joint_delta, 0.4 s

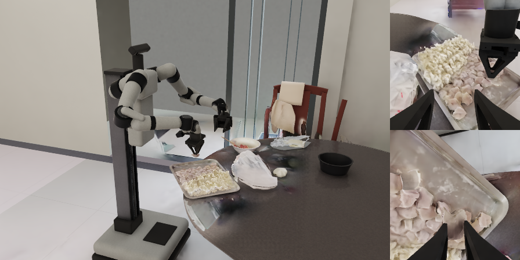R joints -27 60 -38 -121 -33 -39 -74, 359 -114 97, -4 24 -97, 22 95 23, 17. L joints -15 46 -23 -115 29 12 -59, 446 8 190, 2 -95 -31, -100 -2 0, 44. Camera 906 -1659 820, -32 88 -34, 94 34 0

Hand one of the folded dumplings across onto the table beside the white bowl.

R458396553626623453528499 L500500500500500500500499
